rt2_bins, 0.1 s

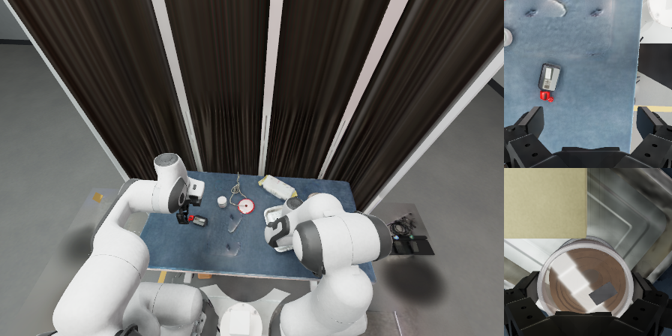R 376 -177 47, 0 0 -100, -60 -80 0, 80. L 330 250 321, -1 -1 -100, -100 -3 1, 85. Camera -94 -30 1161, 63 4 -78, 8 -100 1

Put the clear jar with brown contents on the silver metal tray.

0 128 128 128 128 128 128 0 128 128 128 128 128 128 0
